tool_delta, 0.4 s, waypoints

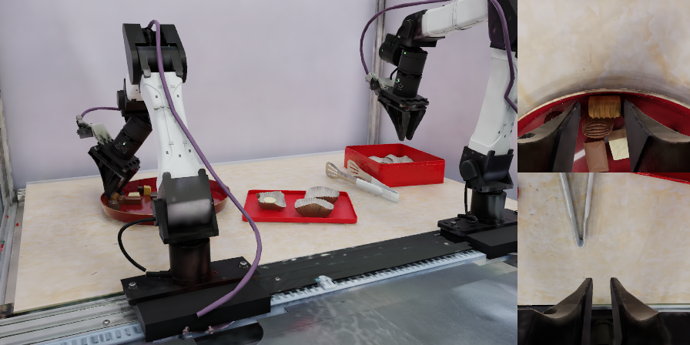R 353 206 1147, -11 97 24, 91 0 40, 17. L -353 332 1096, -62 78 8, 15 3 99, 42. Camera 367, 0 26 97, 100 0 0

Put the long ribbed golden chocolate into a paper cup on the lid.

R499500500500501500500 L496502501497500502501
